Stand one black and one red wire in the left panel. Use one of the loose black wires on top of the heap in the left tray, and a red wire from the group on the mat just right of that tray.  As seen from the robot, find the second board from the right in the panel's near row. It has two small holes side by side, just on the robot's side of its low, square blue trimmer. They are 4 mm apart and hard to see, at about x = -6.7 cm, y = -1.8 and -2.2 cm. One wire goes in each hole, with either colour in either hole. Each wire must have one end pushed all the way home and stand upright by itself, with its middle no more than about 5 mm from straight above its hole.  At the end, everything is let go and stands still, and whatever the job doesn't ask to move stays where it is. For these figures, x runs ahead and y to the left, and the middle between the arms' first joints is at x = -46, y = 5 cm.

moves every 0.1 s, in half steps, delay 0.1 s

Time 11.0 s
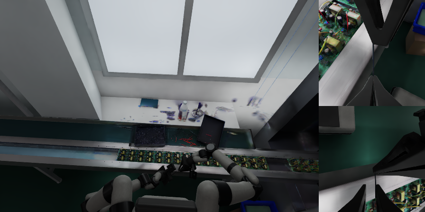C550 R536777345441577476419441507011e605702300 L529786344574559534542500409000e422736286

R490506499502500500489
R492504497500498500490
R496504498
R496502498
R496502500
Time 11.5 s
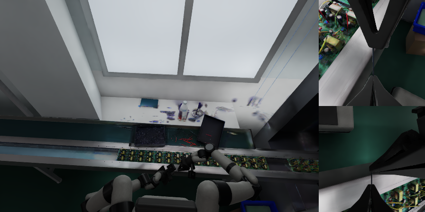C550 R535778346441577477420441507000e604703300 L529786344573559534542500409000e422736286

R496502500
hold
hold
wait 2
L502498500500500498514
L502498500500500498514
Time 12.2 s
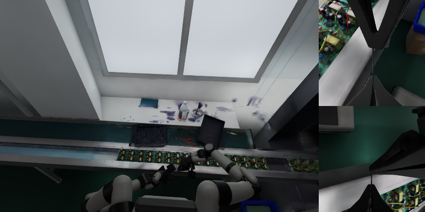C550 R535778346441577477420441507000e604703301 L529786344573559534542500409003e422736286

L500500498500500500511
L494508497
L494508497
L496506500
L496506498
L475486488
L452466477
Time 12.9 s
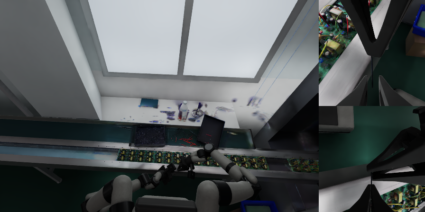C550 R534778346441577476420441507001e604702301 L527782343574558534541500409013e418729287

R503504506508502485500 L432446473
R505508513513504471500 L425438469e427374511
R504500518515504467500 L429438469e437340532
R508498525517506466500 L429442481
R506500521515504465500 L444448499506498505505
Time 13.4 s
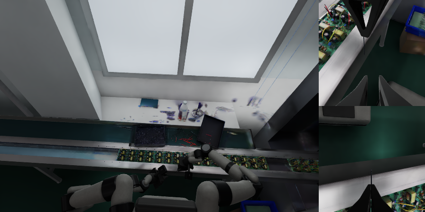C550 R535781348460591486408461505001e604699301 L513769334575558533541498409013e407708288

R504502517513504467500 L462462498504498502505
R504502520515504467500 L476476502
R500500520515502467500 L484484500
R496500516515502471500 L490492499
R496498516512502477500 L496494502
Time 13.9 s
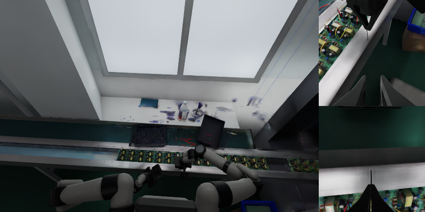C550 R538783351489599497401489506001e603695302 L507764334574558534542500409017e404691289

R497496510507500489500 Le505484509
R495494508 Le505486509
R496496504 L497498512
R496496504 L499496510
R496496504 L500502496
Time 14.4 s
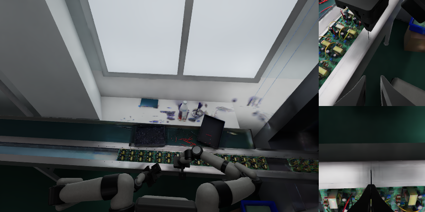C550 R538783352494600499400495506001e603695303 L507763335574558535542501409017e405689289

R496496504 L500502496
R496496504
R498498502
hold
hold
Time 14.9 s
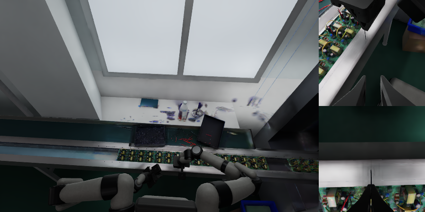C550 R538783352494600500400494506001e602696304 L507763334574558534542500409017e405689289

hold
hold
R487496527
R477492554
R472494562
R475498552
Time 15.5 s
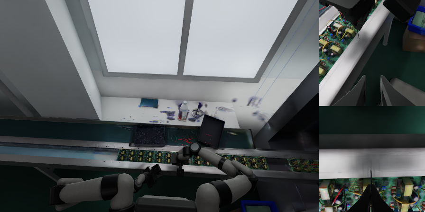C550 R534782361495600501400494506001e599698307 L507763334574558534542500409017e405689289

R485512529
R492516517
R495514508
R498514504
R500510500
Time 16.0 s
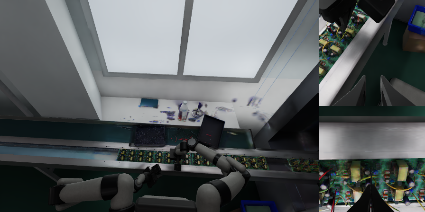C550 R532784366495600501400495506001e595700312 L507763334574558534542500409017e405689289

R500506498
hold
hold
hold
hold
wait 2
